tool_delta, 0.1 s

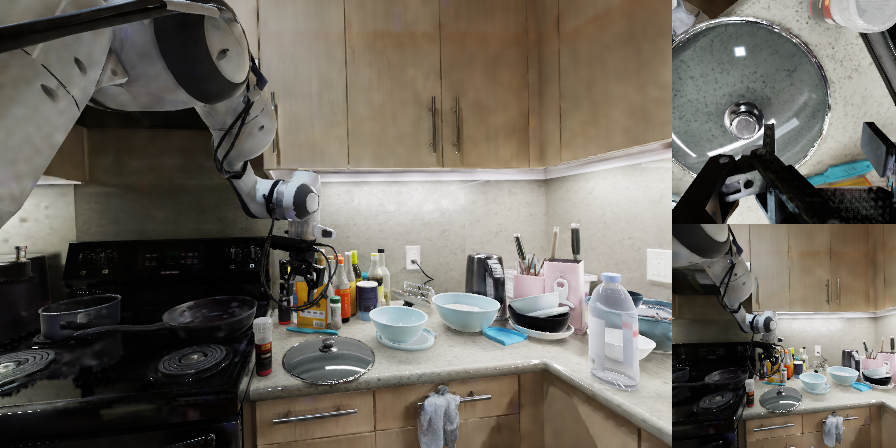R -108 213 759, -9 99 5, -88 -11 46, 66. Camera 396, 0 1 100, 100 3 0

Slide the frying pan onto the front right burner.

R521534503496498506499
